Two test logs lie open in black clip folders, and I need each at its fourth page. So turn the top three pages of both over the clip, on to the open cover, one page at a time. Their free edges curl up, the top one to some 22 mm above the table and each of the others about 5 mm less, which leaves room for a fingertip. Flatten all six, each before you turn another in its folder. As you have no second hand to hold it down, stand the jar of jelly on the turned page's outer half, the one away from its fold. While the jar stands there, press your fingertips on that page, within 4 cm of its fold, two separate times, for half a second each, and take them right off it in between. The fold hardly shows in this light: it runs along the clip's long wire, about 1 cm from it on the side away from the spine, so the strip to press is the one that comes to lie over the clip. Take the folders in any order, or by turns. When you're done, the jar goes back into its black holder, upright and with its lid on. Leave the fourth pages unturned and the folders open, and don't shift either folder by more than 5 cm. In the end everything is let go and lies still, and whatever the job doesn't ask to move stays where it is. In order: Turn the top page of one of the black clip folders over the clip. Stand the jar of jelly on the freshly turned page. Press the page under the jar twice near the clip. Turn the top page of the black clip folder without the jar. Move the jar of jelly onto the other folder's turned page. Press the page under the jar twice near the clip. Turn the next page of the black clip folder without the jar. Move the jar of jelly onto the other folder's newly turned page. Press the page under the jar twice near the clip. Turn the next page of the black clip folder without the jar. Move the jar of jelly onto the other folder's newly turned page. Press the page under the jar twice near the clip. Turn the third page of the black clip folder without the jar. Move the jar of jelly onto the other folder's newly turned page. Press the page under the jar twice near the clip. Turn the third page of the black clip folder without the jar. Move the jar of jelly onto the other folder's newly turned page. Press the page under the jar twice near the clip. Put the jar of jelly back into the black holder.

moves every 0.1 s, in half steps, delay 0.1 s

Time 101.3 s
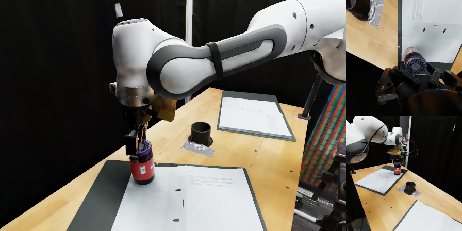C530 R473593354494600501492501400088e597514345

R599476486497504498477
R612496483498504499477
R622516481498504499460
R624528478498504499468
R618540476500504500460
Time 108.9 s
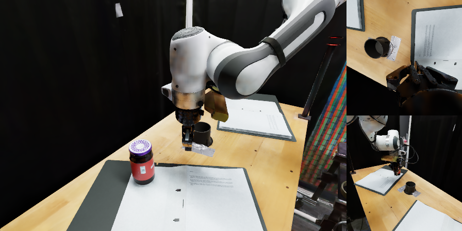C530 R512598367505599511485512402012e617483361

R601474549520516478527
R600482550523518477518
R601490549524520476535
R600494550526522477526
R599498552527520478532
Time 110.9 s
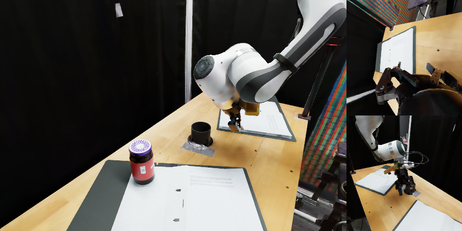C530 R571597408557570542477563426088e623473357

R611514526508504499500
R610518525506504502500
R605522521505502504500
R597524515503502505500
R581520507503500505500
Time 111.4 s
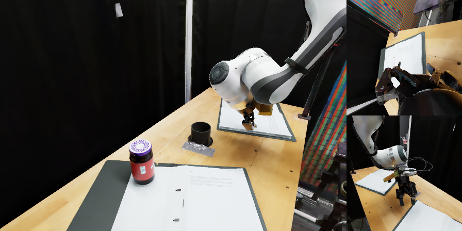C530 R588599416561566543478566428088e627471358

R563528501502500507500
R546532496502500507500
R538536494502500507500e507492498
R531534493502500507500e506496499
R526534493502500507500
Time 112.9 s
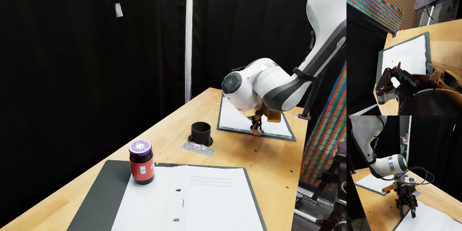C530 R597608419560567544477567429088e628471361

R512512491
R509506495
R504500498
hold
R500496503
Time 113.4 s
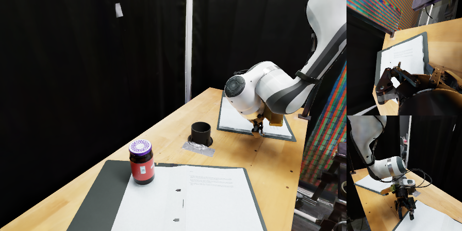C530 R599610418560567544476567430088e628472361

R502496501
R500496500
R498496499
R498496499
R498496499
R498496499
R500496497
hold
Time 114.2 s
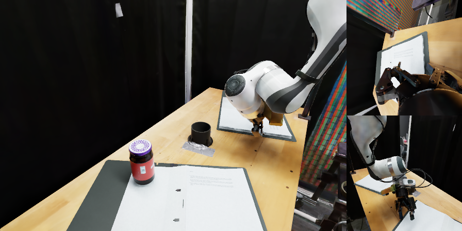C530 R599610418559567544476567430088e628472361

hold
hold
hold
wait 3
R500500500498498499474
R500500500498498499474
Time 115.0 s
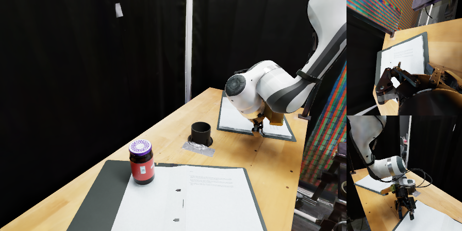C530 R599610418559568544476567430086e629471361

R500500500498500499478
R500500503498500499487
hold
hold
hold
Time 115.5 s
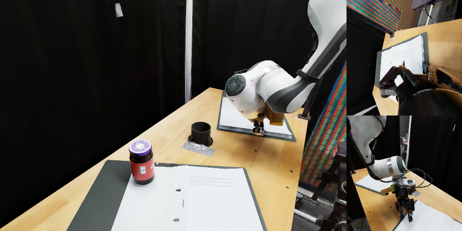C530 R599610418559568544476567429062e629471361

hold
hold
hold
hold
hold
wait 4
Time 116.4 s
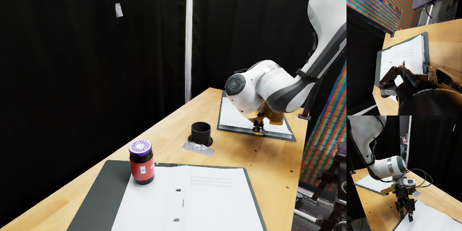C530 R599610418559568544476567429062e629471361

hold
R500500497501500498460
R500500497501500498460
R500500497501500498460
R500502497500500500460
R500502497500500500460
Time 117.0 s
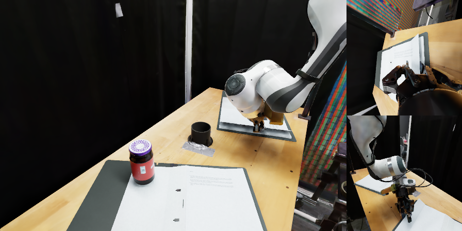C530 R599609418560567544476567429036e629471361

R498502499500500500469
R498502499500500500478
R498502499500500500487
hold
hold
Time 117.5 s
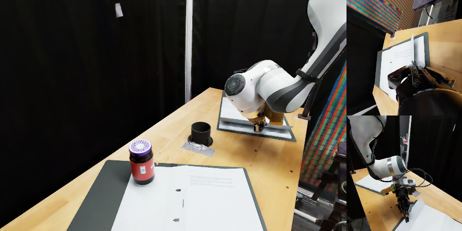C530 R599609418560567544476567429002e629471361

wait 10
R503486502499498502499
R505472504496496502499
R508458506493494502499
R510444510489492504499
R513438515486494505499
R515436520485494506499
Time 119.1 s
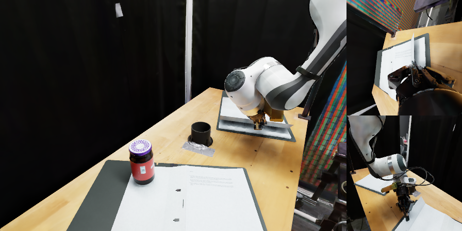C530 R598607419559569542477565427002e630470360

R519436525484494508499
R519438528481494511499
R521438532479496511499
R521440534476496512499
R522440537476496512499
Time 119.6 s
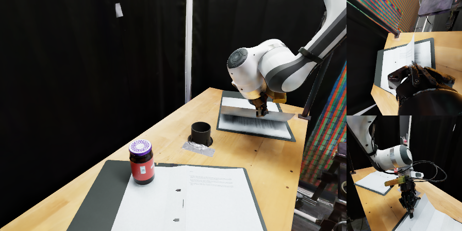C530 R600596423557574535476556420002e636464358

R522440540475496513499
R523442546475496513499
R523442551475498513499
R526444558473498512499
R526446564474498510499
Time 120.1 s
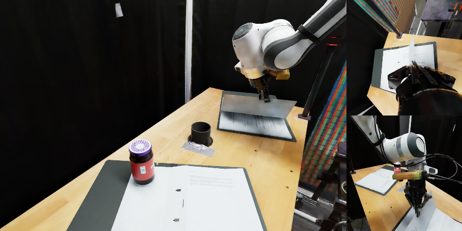C530 R602587430553582523474542413002e643460358

R529450571473498509499
R531452575470498509499
R533462581470498509499
R533474587470498509499
R533488591471500508499
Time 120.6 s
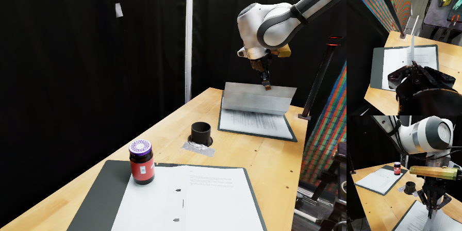C530 R607577443546589507472522407002e647461362

R533496594471500508499
R532506596472500506499
R532510599475500506499
R532520599478500506499
R534526600481500505499
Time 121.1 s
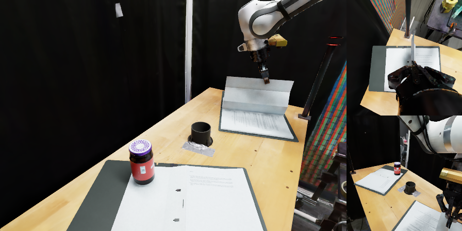C530 R611576458542591492472505404002e648470373

R533532594485502503499e484594569
R531536590489502501499e483594560
R526534577494500501524
R521532567498500499524
R520524556498500499540
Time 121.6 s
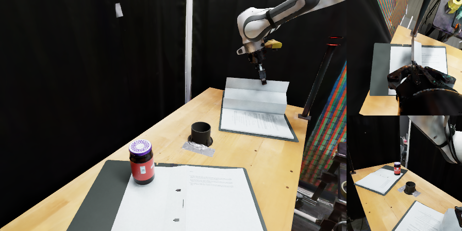C530 R615583471539591485472496404008e646484384

R518516552501500498538
R507484549501500498539
R497456546501500498530
R484432540503500500531
R472422536504500501522
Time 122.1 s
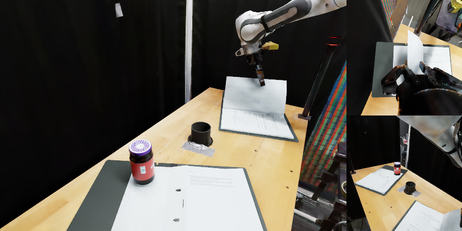C530 R615584477539590483471495404051e644492388

R457442510506502502516
R447466484505504504507
R448486469505506504500
R449492455508510503500
R451492446508512503500
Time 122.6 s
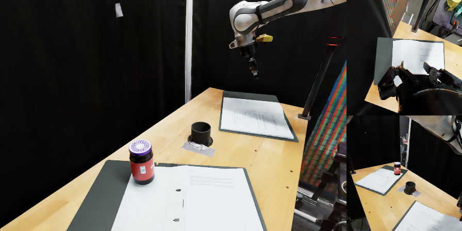C530 R604577475537592484472495404072e640493386

R454490441509512505500
R454488439511510506500
R454488439512510507500
R455488437511510506500
R455488434511510506517
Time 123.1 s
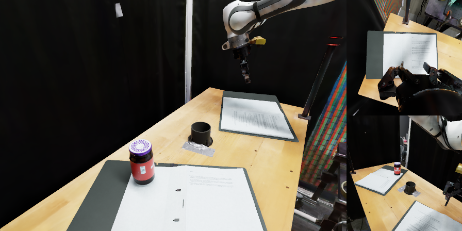C530 R590578464533593485469495405072e638487382

R455490434511512506517
R455492437512512507514
R455492437512512507505
R455492437512510507500
R456490440512510507500e499448456
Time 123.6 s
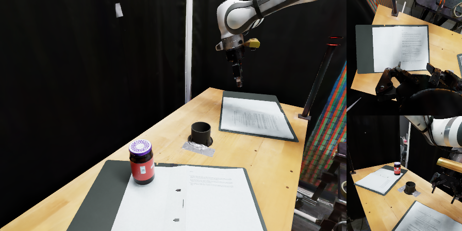C530 R577578451528595486465496406088e636481377

R454490439512510507500e499452456
R456490440512512507500
R458492444513512505500
R459492445512512507500
R456494446512512507500
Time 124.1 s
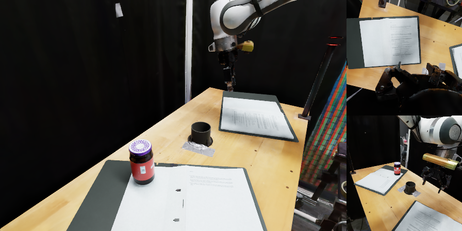C530 R563579438523596487462497408088e633477371

R456492446512512507500
R453492443512512507500
R452492442511512509500
R450492443511512509500
R452492445511512509500
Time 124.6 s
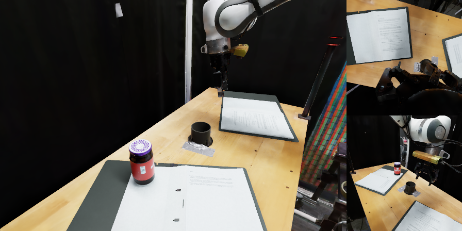C530 R551579425519598490458498409088e630475367

R451492446511512509500
R451492446511510509500
R449494445511510509500
R449494445511512509500
R449494448509512507500
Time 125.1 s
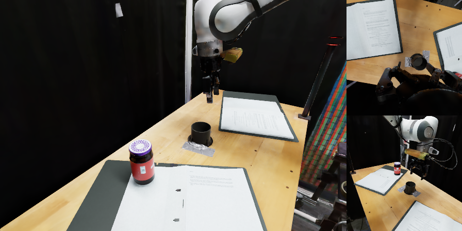C530 R538580413514599492455499411088e627474363

R447494448508512509500
R444494448510512510500e486488469
R443496450510512510500e485492470
R441498452510512510500
R442500454511512509500
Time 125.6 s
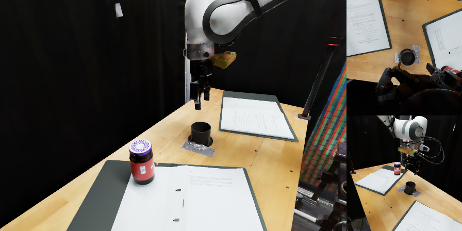C530 R525580399510599494452500412088e623474358

R441502459511512509500
R438504459510512510500
R433504463510512510500
R430502466510510510500
R427502466511510509500
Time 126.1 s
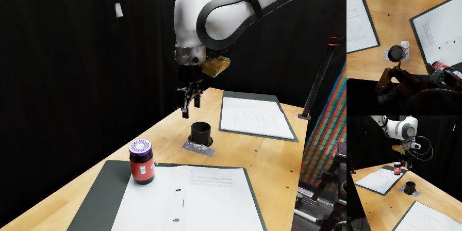C530 R514580386505600496448499414088e618475353

R425502466511512509500
R425504469513512510500
R423504472513510510500
R423504472514510511500
R421504474514510511500
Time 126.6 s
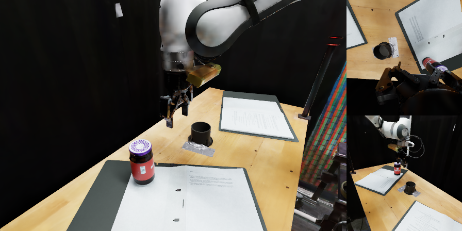C530 R501581373501600498445499416088e613479349

R420502473514510511500
R418502472513512510500
R418502472513512510500
R438502492512510507500
R446502498512508507500
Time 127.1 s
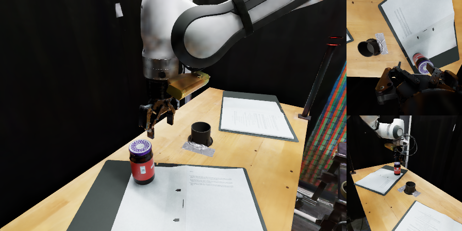C530 R488581360496600501442498418088e606485344

R452500503511508506500
R454496504511508506500
R463496509509508505500
R469496511510508503500
R475496513510508503500
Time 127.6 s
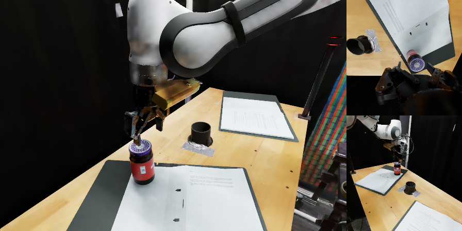C530 R481582355493600502441498419088e602491341

R476494514510508503500
R478494516509506502500
R479494517510506500500
R481494518510506500500
R481494518510508503500
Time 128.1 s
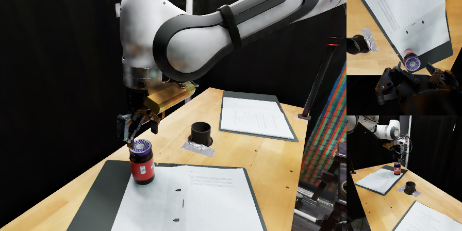C530 R477582352492600503440498420088e600494339

R482494519510508503500
R489494524509506502500
R491494528509506502500
R494494531509506502500
R497494530510506500500
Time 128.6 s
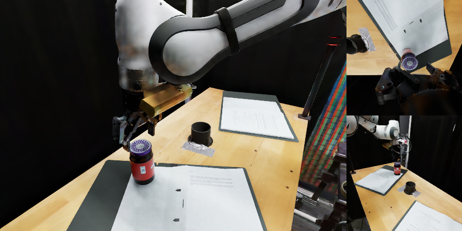C530 R475583350491600504439497420088e599496338

R497492530508506499500
R498492529508504499500
R497494523507504501500
R498498516
R499500507
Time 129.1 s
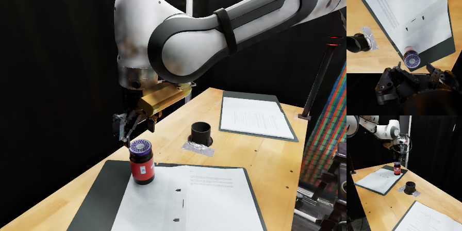C530 R475582353491599507438500422088e599497338

hold
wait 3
R498518499
R498534499
R498554499
R496560499
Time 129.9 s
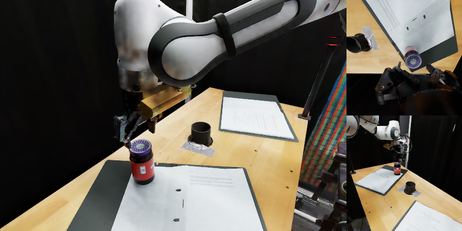C530 R475584354492599508438501422088e598498338

R490558500
R490540500
R488530499
R487522500
R487520500
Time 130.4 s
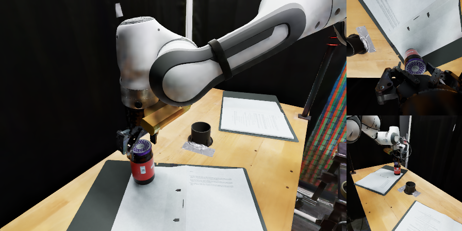C530 R476594354493599508438502422088e597502338

R489516501
R489518501
R489518501
R489518501
R489520501
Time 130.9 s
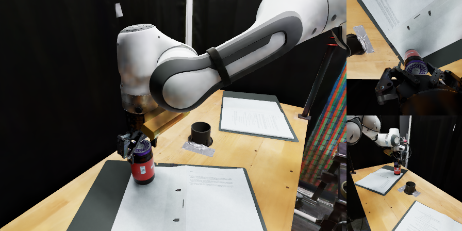C530 R476597354493599508438502422088e597504338

R490514500
R490508500
R490504500499500504460
R489500501499500504460
R489500501499500504460
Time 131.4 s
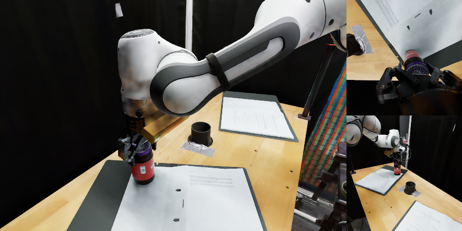C530 R475599354493599508438502422080e596505338

R492502501499500504460
R494504501499500504460
R494504501499500504460
R494504501499500504460
R494504501
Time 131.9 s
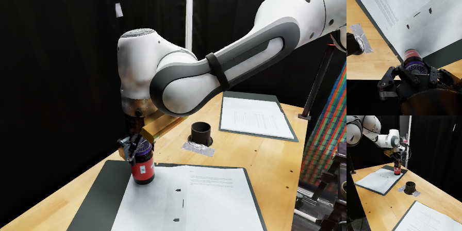C530 R475598354492599508437502422072e596505338

R494504501
R496504499
R496504499
R496504499
R496504499
R497504500
R496504499
R497504500
R497504500
R497504500
R497504500
R501490498
R506478499
R506458499
R504436501
R519414515
R532396527
R552398543
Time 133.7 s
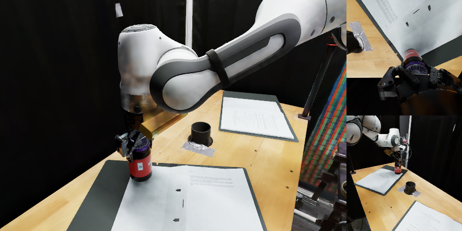C530 R473595355489599509437500422072e597503339

R572408554497498495490
R585422557496496492490
R591432556495494493490
R593438550495492493490
R591438546494492495490
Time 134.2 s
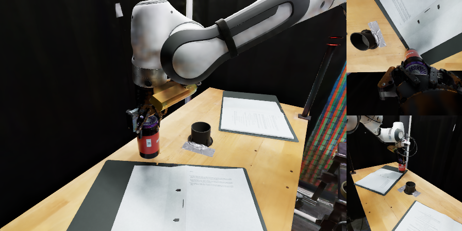C530 R480584369490599511435502424072e602493343

R588438543494492498490
R586438542494492498490
R588442543494492498490
R590444545494492498490
R588450546496492499490
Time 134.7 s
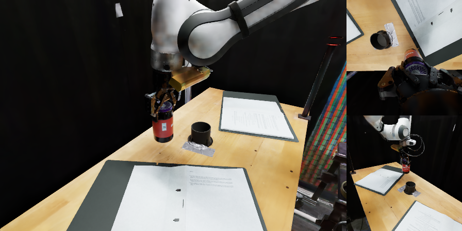C530 R491579383491599510435502424072e610483349

R587456545496492499490
R587462545496492499490
R585466544494494501490
R584468545494494501490
R584468545494494501490
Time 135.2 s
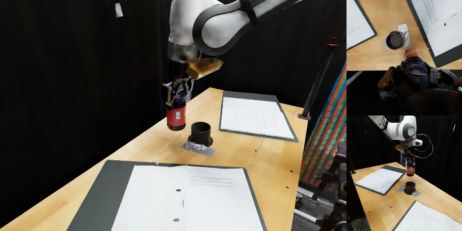C530 R503577397491599510435502424072e617477353

R583468547496492499490
R583468547496492499490e551448497
R581468546497492500490e549450495
R580468547497494500490
R581468548497494500490
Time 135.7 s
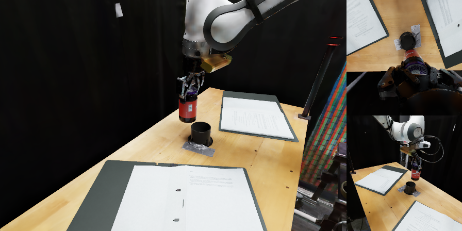C530 R513577409492599509435502424072e622474356

R580468550496494502490
R580468550496494502490
R579468552496494502490
R577470550497494500490
R576472549497496500490
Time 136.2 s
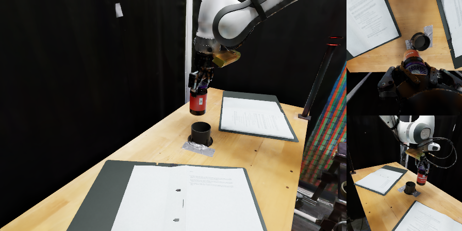C530 R525577423492599509435502424072e627472360

R574474548499498502490
R573476547498500503490
R573476547498504503490
R574478548496506502490
R571480548496510502490
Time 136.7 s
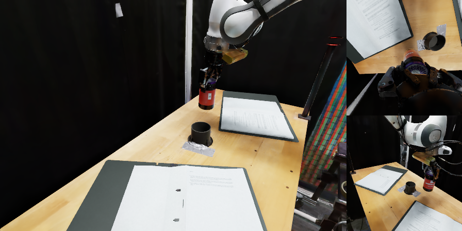C530 R538577438492599510432502426072e631471364

R570482550496510502490
R567484550498512503490
R565488551498512503490
R561492552498512503490
R559494554498514503490
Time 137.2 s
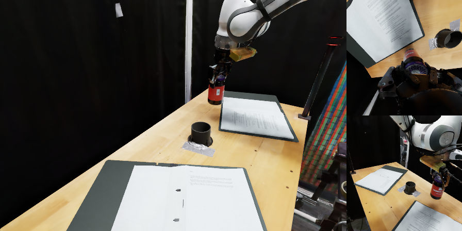C530 R551578451494599511425503434072e635471367

R555494556496514505490
R553494559496514505490
R551492565496516505490e508512516
R549492567496516505490e505514519
R547492567496514505490
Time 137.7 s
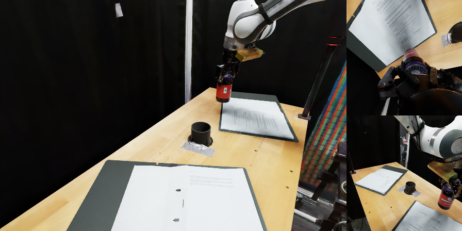C530 R563581464495599511418502443072e637473371

R545492566498512503490
R545492566496512505490
R547492567495514503490
R551492568495514503490
R551492568495516503490
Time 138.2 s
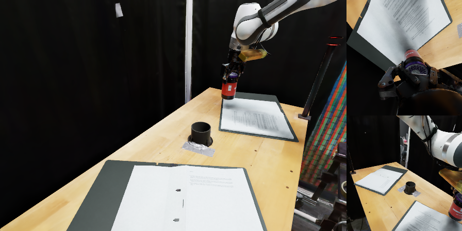C530 R574584478496599513412503453072e638478376

R551492568493516502490
R549492567493516502490
R549494567493518502490
R547494567495518503490
R541510558493516505490
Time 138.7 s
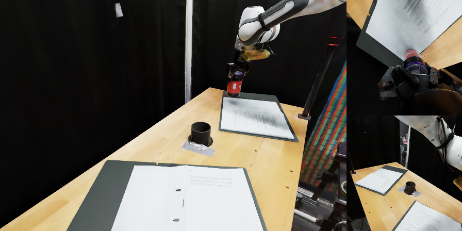C530 R585586492498599514407503463072e640485382

R531520547493514505490
R519518530493510505490
R505520517495508503490
R498516506495506503490
R493508502495504503490
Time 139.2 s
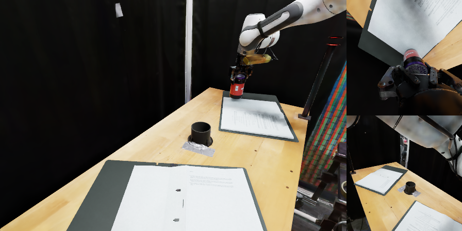C530 R592594499498599513405503469072e641493387

R493502499495502503490
R492498501496502505490
R493494499
R493496499
R493498499
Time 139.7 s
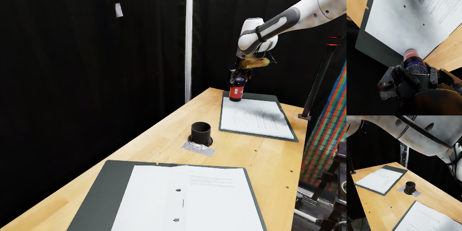C530 R592597500499599513405503469072e641496388

R493504499
R493510499
R493512499
R493510499
R493510499
R493510499
R493510499
R493510499
R493510499
R493510499
R493510499
R493510499496502505517
R493510499496502505517
R493510499496502505517
R494510498496502505510
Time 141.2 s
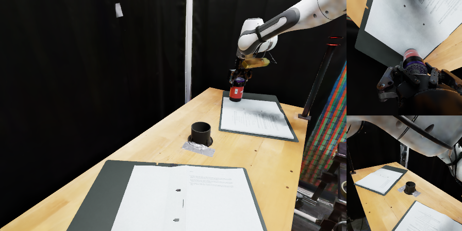C530 R591598500499599513405503469078e641497388

R497504498
hold
R501494496
R502494497
R504496495
